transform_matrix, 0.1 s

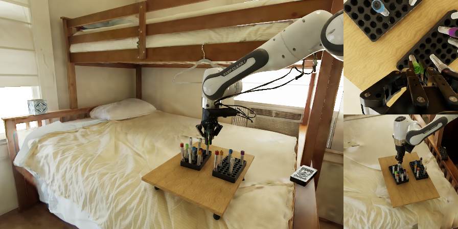R 667 -125 298, -2 1 -100, 48 88 0, 16. Camera 194 599 617, 69 -69 -22, -70 -71 3
matrix: -0.879 0.476 -0.017 0.667 0.476 0.879 0.010 -0.125 0.020 0.000 -1.000 0.298; gripper: 0.016

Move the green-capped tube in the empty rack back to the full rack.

matrix: -0.883 0.470 -0.007 0.668 0.470 0.883 0.001 -0.125 0.007 -0.002 -1.000 0.297; gripper: 0.034
